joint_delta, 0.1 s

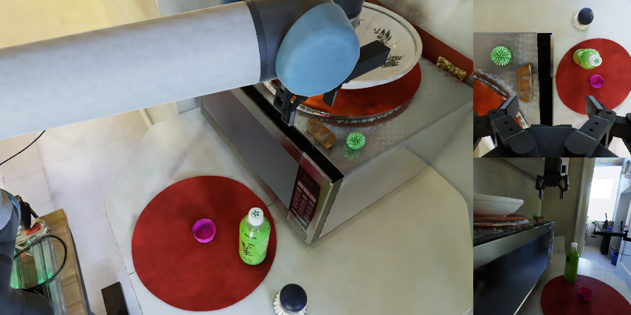R joints -194 -71 67 -86 -90 -289, 645 -24 409, -1 0 -100, -100 -8 1, 85. Camera 321 -359 850, 29 54 -79, 88 -47 0

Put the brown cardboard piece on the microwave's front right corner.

done
